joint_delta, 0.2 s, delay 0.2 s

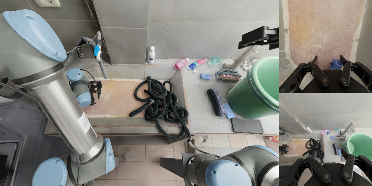R joints -72 -55 -111 -78 82 16, 376 -346 610, 46 0 -89, -1 -100 -1, 88. L joints -67 -128 -135 -9 88 106, 432 320 42, 0 -4 -100, -99 -10 0, 81. Camera 71 1 921, 42 0 -91, 1 -100 0

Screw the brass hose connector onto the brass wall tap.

L380517538450505322501
